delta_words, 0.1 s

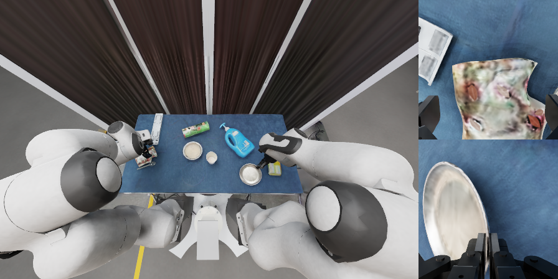R 303 827 151, -31 91 -29, 64 42 64, 4. L -420 827 263, -1 100 0, 45 0 -89, 85. Camera 898, -1 93 38, 100 1 0

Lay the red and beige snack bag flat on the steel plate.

R right 11 down 20 away 13 ccw 1 tipright 1 close 4 L right 2 up 3 tipaway 0 close 1
